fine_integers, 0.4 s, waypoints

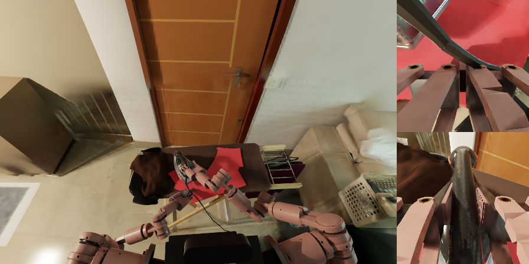R 495 98 142, 72 41 -56, 49 -87 -1, 25. L 368 59 20, 59 -50 -64, -65 -76 0, 0. Camera -58 46 1129, 62 -4 -78, -7 -100 -1
49529,9783,14219,-24977,-6448,-13185,2461,36834,5940,1952,24431,-8995,11476,0

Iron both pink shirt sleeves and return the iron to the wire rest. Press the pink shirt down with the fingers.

48726,12262,10908,-24923,-6798,-13122,0,36806,5950,1899,24428,-8997,11479,0
